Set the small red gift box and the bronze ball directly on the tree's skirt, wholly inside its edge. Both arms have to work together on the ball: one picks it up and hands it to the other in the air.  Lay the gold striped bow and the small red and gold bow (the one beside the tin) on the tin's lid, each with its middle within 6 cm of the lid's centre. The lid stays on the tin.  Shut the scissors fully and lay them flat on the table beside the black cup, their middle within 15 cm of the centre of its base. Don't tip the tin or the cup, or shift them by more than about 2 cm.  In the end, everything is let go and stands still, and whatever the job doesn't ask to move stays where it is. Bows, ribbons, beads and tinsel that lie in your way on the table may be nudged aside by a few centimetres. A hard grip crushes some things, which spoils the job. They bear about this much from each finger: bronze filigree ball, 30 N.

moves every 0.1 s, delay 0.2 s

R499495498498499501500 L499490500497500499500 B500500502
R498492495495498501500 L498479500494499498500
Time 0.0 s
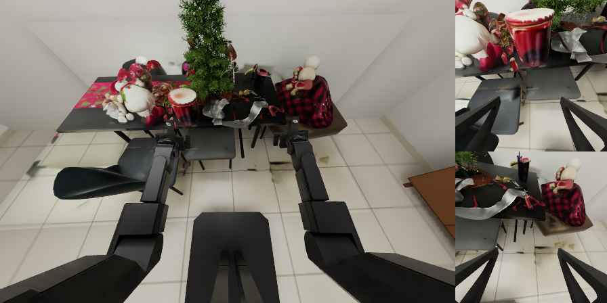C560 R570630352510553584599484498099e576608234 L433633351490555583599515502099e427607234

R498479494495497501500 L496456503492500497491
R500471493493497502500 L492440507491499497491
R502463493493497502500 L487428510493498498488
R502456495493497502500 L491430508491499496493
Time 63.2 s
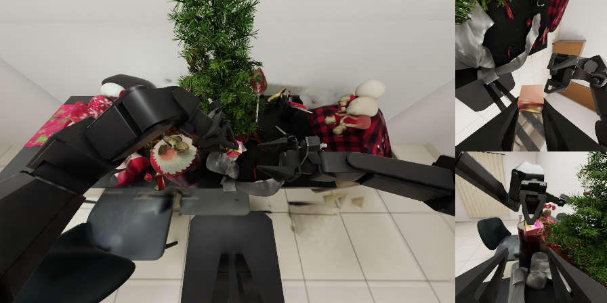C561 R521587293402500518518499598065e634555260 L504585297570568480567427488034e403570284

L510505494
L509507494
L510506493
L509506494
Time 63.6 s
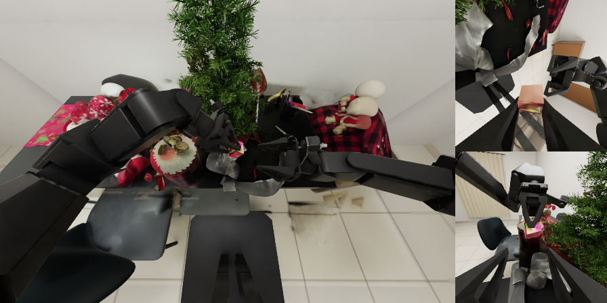C561 R521587293402500518518499598065e634555260 L506586297571568481567427489034e405572284

L508504494
L505502495
L504501495
L504500495
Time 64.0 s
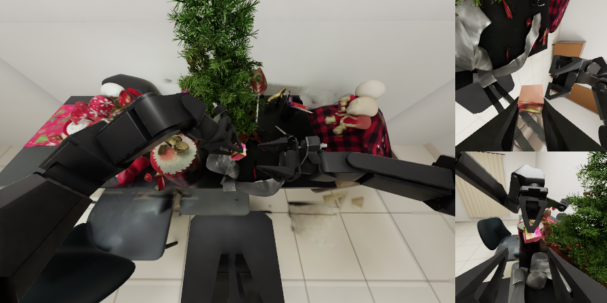C561 R521587293402500518518499598065e634555260 L507588296571568481567427489034e406573284

L504500495
L504500495
L504500496
L502500497
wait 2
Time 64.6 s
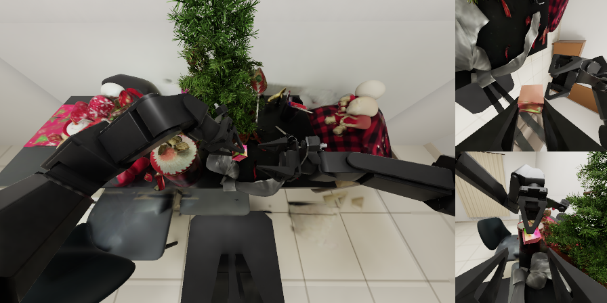C561 R521587293402500518518499598065e634555260 L508588296571568480567427489034e407573284

hold
R490501502500499503500
R481501505500498506500
R475502506500497506495
R476502505501497506495
R482502504501498505500
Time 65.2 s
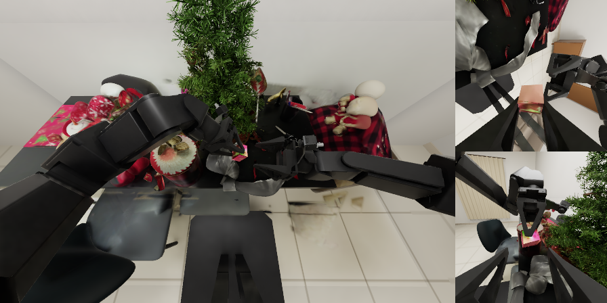C561 R517587294402496517517500599065e632557262 L508588296571568480567427488034e407573284

R485503504500499503500
R489502502
R490501502500498502500
R490502502
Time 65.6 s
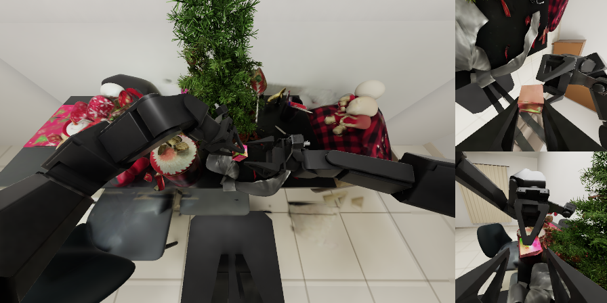C561 R512587295402491515515500599061e628563266 L508588296571568480567427489034e407573284

R489502503500499503500
R489500502501499503500
R489501503501499502500
R490501501
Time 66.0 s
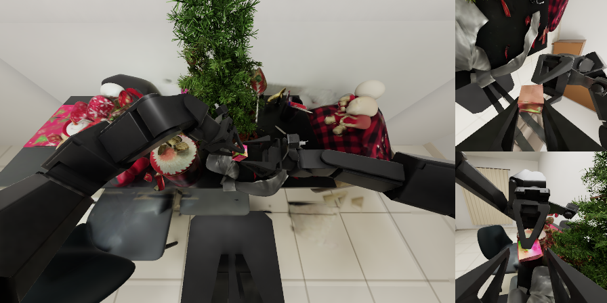C561 R509587296402488514514501599061e626564268 L508588296571568480567427489034e407573284

R493501501500499502494
R495501500500499501494
R496501501500500500488
R496500500500499501488
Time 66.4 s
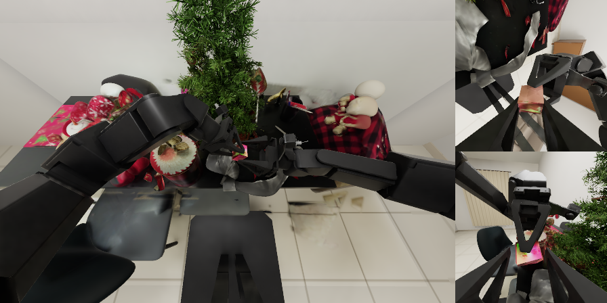C561 R508587297402486513513501599056e624566269 L508588296571568480567427489034e407573284

R495500499500499501488
R495501500500499500488
R497500500500499501488
R497500500500500501488
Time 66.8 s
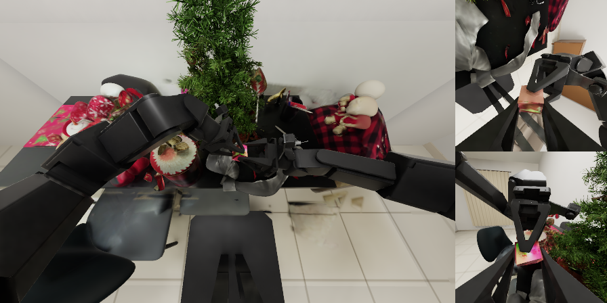C561 R507587297402486513513501599040e624566269 L508588296571568480567427489034e407573284

R497500500500500500494
R498499499500499500494
R497499499500499500494
R498499500501500500504
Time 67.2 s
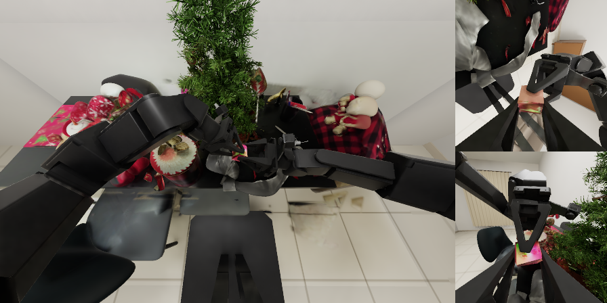C561 R507587297402486513513501599039e624566269 L508588296571568480567427489034e407573284

R498499499
R498499499
R498500500
R498500500
R498500500
R498499499
R497499499 L500501500500500500529
R498499499 L500501500500500500529
R499500498500499501504 L500501499500500500518
L501501499
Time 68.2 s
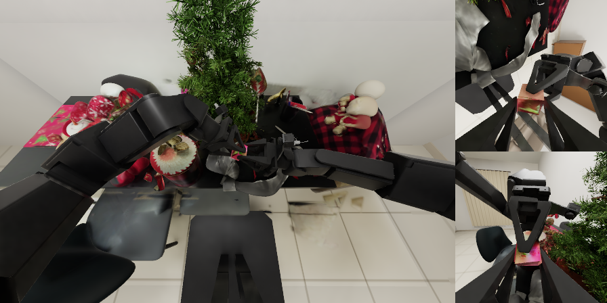C561 R507587297402486513513501599035e624566269 L508588296571568481567427489043e407573284

L500501500
L500500500
hold
R512502498 L492492503
R523504497 L484484505
R534509501 L475478510
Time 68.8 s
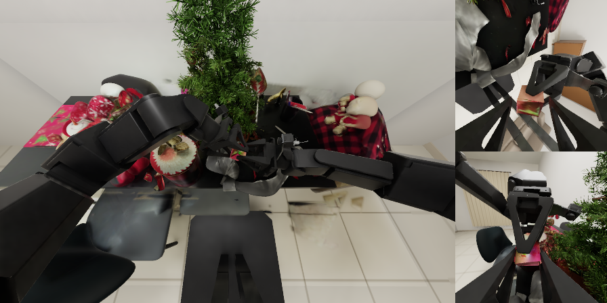C561 R507586296402485512512500599035e624566269 L508588296571568480567427489061e406573284

R540513504499502497500 L467474518504497501500
R539515506499502497500 L467475518505496502500
R538517511499502498500 L467480517507495504500
R537519517499502498500 L464487517508494506500e477481489
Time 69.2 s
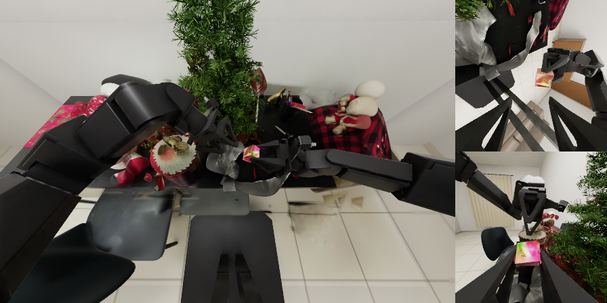C561 R518587296402483511511500599035e629561265 L500582297570568479568427490061e400568282

R537520521500502497500 L461489519508493507500e476479487
R526513517501503497500 L477491512505495504500
R524514519500504496500e503499495 L476493512506495505505
R526515520e502501497 L471495515507494507505
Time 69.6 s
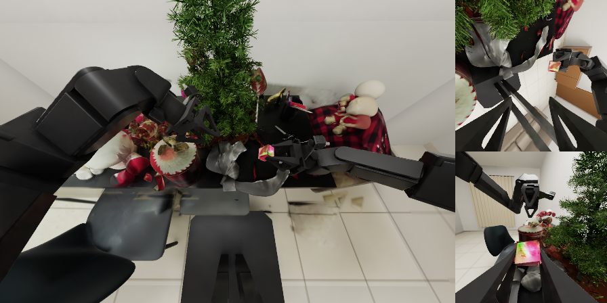C561 R530592300402484510510501599035e632557263 L487579303565575488574434490061e392561278

R533518529500504498500 L462497518508492509500
R523517520499504498500 L474497512506495506500
R519515522499505496500 L477498511505496506500
R520515526499506495500 L471498516507494508500
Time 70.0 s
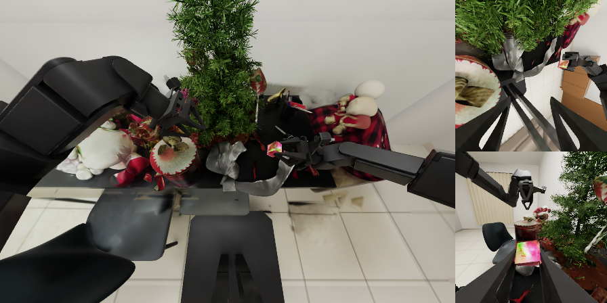C561 R539598306402486512512501599035e633556263 L477578308559580499580441491065e385554274

R523517533499507494500 L462498520508492509500
R515511522499505496500 L474498513505495506500
R508510521499506495500 L477500515503495506500
R506512522498507494500 L473501524504494508500
